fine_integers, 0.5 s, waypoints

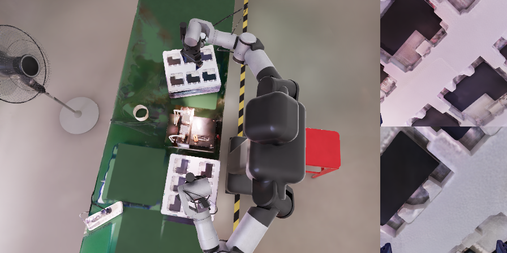R 386 -493 138, 0 0 -100, -86 52 0, 83. L 294 216 197, 0 -1 -100, 73 69 -1, 102. Camera 306 220 1379, 3 -26 -97, -99 -13 0
38602,-49281,13819,15458,-27340,34,8258,29380,21626,19653,-12431,-28838,110,10224

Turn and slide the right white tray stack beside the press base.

38644,-49343,11028,15480,-27316,2,8182,29376,21625,19644,-12436,-28831,103,10340
